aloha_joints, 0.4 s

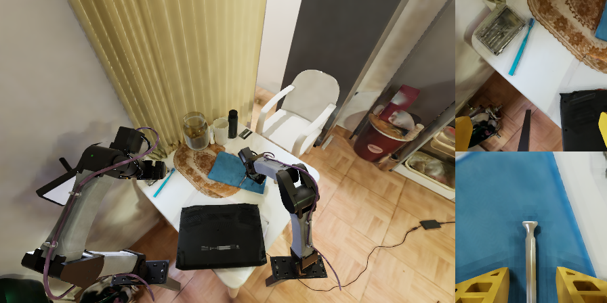R joints 23 119 80 -40 23 61, 410 -200 18, 32 -28 -90, -64 -77 1, 30. L joints -16 78 98 -84 -7 -13, 274 254 299, 45 0 -90, -2 -100 -1, 93. Camera -114 -24 888, 63 -2 -78, -3 -100 0
[-0.286, 1.369, 1.710, -1.466, -0.128, -0.227, 1.00, 0.406, 2.076, 1.393, -0.692, 0.396, 1.058, 0.32]

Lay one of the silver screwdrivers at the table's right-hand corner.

[-0.286, 1.369, 1.710, -1.466, -0.128, -0.227, 1.00, 0.396, 2.085, 1.390, -0.672, 0.380, 1.031, 0.32]
